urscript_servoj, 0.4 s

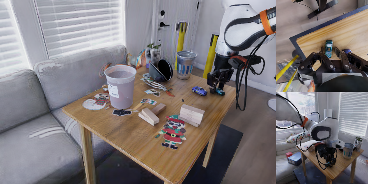R joints -16 -7 -8 -132 0 125 3, 447 -199 11, -1 2 -100, 43 90 2, 50. Camera 332 591 434, 48 -70 -52, -82 -57 1
servoj([-0.2763, -0.1176, -0.1473, -2.3064, -0.0066, 2.1829, 0.0452])
rq_move(111)

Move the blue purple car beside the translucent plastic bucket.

servoj([-0.2894, -0.1261, -0.1355, -2.3065, -0.0233, 2.1900, 0.0552])
